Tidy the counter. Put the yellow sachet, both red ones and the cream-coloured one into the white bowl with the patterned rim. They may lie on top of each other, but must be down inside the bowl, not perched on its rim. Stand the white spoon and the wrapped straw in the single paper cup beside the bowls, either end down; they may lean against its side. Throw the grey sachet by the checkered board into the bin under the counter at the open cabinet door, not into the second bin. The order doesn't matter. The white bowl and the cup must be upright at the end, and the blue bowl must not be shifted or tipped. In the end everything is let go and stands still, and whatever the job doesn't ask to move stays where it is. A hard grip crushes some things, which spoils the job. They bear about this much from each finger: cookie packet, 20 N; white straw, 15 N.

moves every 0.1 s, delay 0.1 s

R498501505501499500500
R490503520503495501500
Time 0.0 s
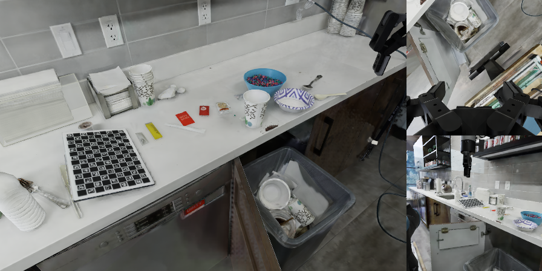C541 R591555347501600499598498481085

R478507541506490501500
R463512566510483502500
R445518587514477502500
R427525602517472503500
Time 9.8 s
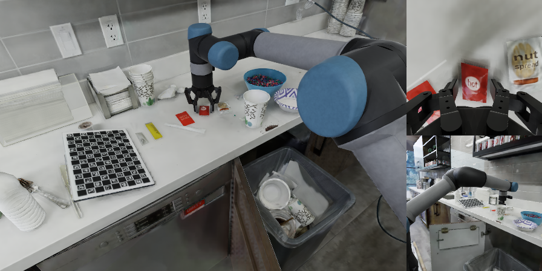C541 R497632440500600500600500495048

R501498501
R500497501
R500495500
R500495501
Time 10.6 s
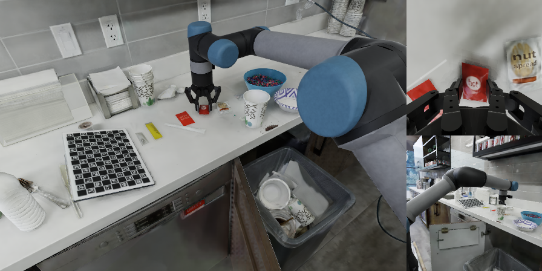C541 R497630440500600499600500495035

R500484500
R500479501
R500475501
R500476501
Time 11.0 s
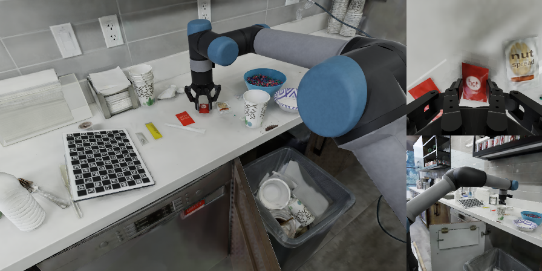C541 R497628440500600499600500495035

R500481501
R500486501
R500490500
R500492500
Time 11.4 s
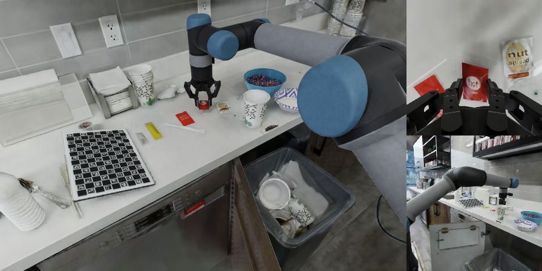C541 R497625440500600499600500495035

R500494500
R500496500
R500498500
hold
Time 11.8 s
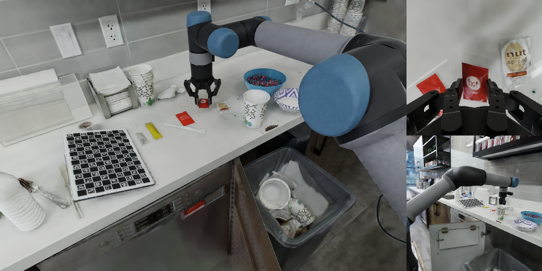C541 R497623440500600499600500495035

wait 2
R500502500
R500502500
R500502500
R500502500
R500502500
R500502500
R506501502
R522497506500499500500
R546493510500497500500
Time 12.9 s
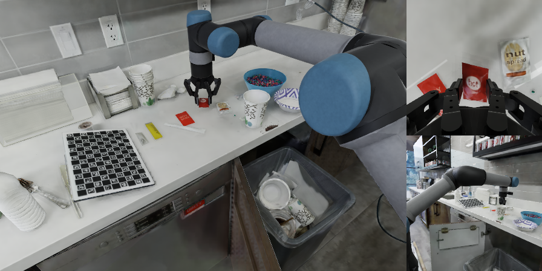C541 R498623441500600500600500495035

R575486514500496500500
R602481513500494500500
R624478508500493500500
R602482504501494500500
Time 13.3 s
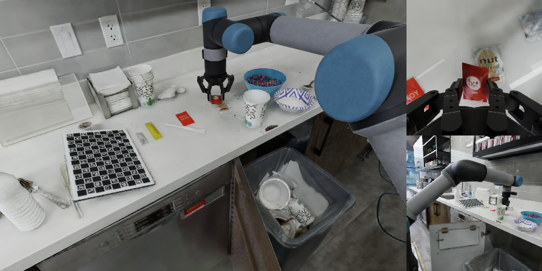C541 R513621443500600499600500498035

R611483495501493500500
R614486485501493500500
R620488476500493500500
R617491469500493500500
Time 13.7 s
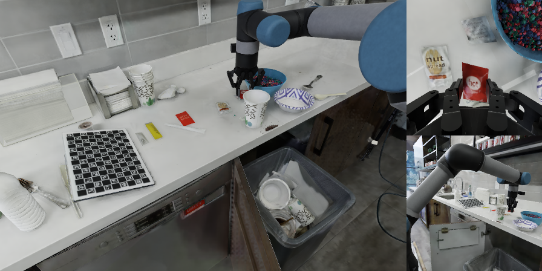C541 R543617442500600500600500505035

R603494467500493500500
R578496471500495500500
R551497479500496500500
R530498487
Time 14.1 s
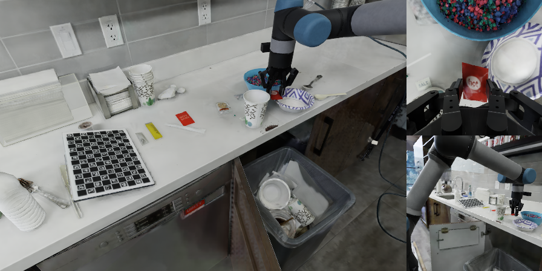C541 R565616436500600499600500509035

R516498493
R508498497
R504498499
R502498500
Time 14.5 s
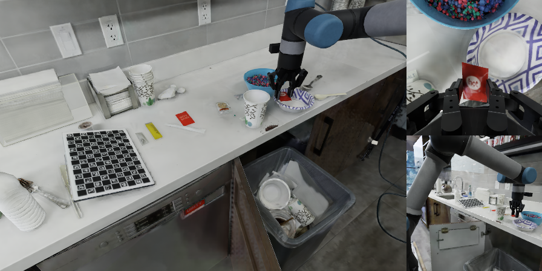C541 R570616433500600499599500511035

R501498500
R501498500
hold
hold
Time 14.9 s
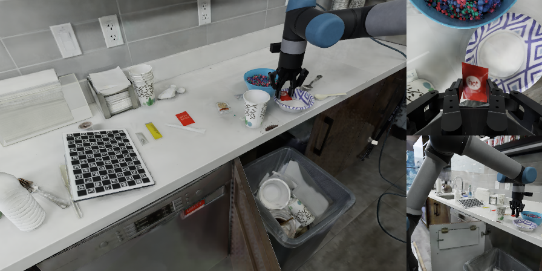C541 R570615433500600499599500511035

hold
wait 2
R517512512
R552533531500497500500
R571544540500496500500
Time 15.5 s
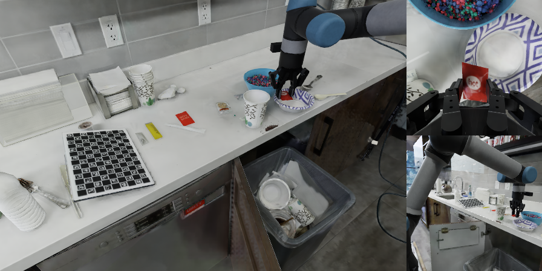C541 R572615434500600500599500511035

R564540535500496500500
R547531525
R528520514
R514512507
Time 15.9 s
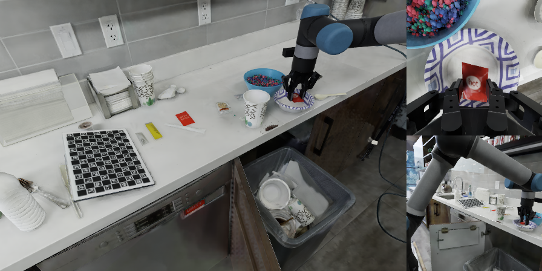C541 R587624443500600500599500514035

R506508503
R503505501
R501504500
R500503500
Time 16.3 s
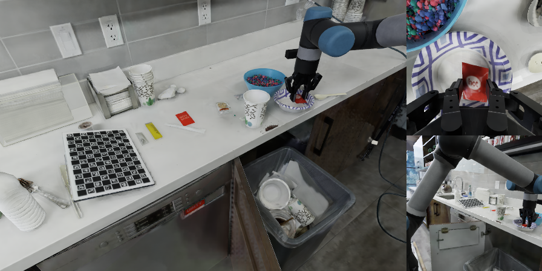C541 R589625444500600500599500515035

hold
hold
hold
hold
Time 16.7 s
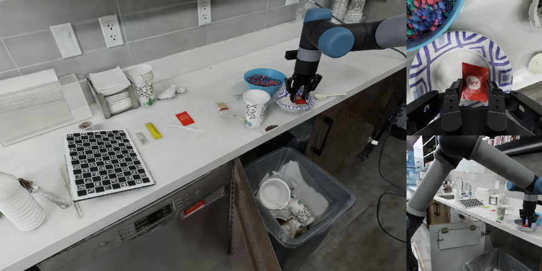C541 R589626444500600500599500515035

R499498499
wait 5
R500498500500500500509
R500499500500500500509
R500499500500500500509
R500499501500500500508
R500494501
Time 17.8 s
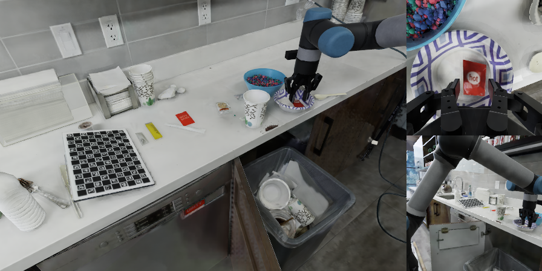C541 R588626443500600499599500515043

R500488501
R499483500
R497479499
R496477497
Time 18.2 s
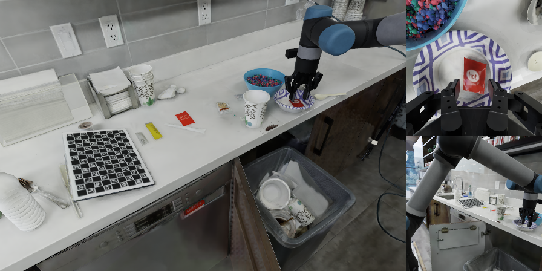C541 R588623443500600499599500515043

R495476497
R495475496
R494475496
R494475496
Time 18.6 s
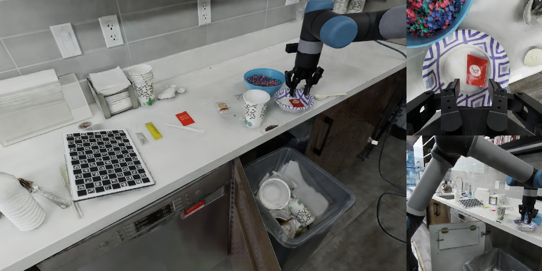C541 R587618442500600499599500515043

R494475496
R494475496
R494474496
R496480498
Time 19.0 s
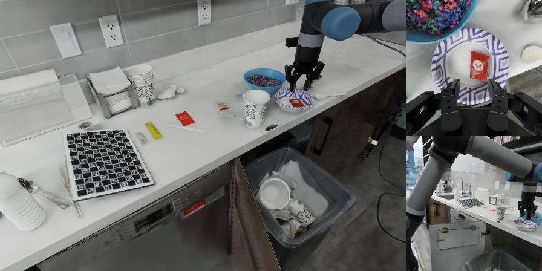C541 R586612441500600499599500515043

R497486499
R498491500
R499495501
R500497501
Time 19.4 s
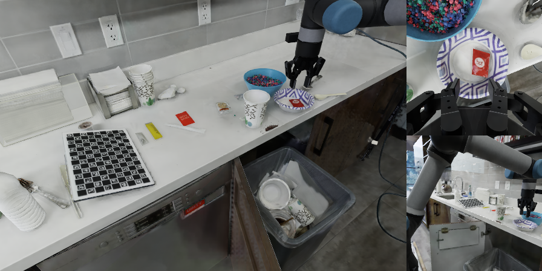C541 R585609440500600499599500515043

R500498501
hold
hold
hold
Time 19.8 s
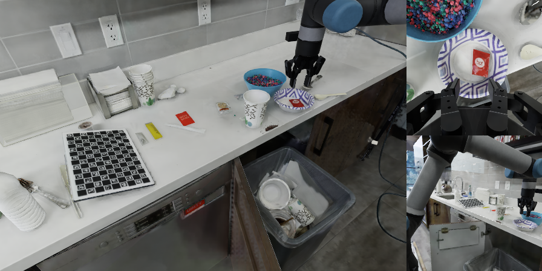C541 R585608440500600500599500514043

hold
R494501502
R476501508500498500500
R447502515500495500500
R413505520500492500500
R378509521500489500500
R396509516500491500500
